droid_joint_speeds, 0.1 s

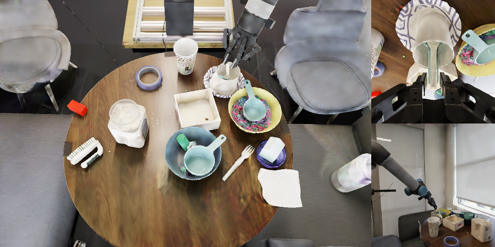R joints -163 -75 116 -152 -119 231, 547 180 159, 44 -37 -82, 64 77 -1, 22. Camera 1110 33 815, -45 0 -89, -1 100 1

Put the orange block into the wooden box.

[-0.09, -0.29, -0.03, 0.27, 0.11, -0.21, 0.74]
